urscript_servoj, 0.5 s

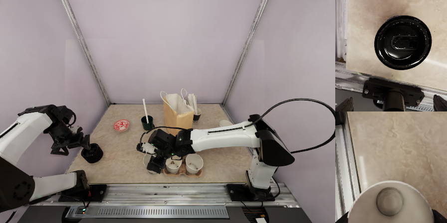R joints 77 107 80 -27 0 -1, 113 74 122, 14 57 -81, 98 -22 1, 87. L joints 18 63 58 -85 0 0, 144 445 159, -1 0 -100, 30 -95 -1, 94. Camera -155 -4 663, 77 0 -64, 0 -100 0
servoj([1.3407, 1.8761, 1.3951, -0.4637, 0.0072, -0.0175]) # right
rq_move(20) # right
servoj([0.3079, 1.1027, 1.0159, -1.4827, -0.0022, -0.0038]) # left
rq_move(2) # left

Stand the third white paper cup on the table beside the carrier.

servoj([1.3456, 1.8694, 1.3897, -0.4530, 0.0064, -0.0096]) # right
rq_move(26) # right
rq_move(1) # left
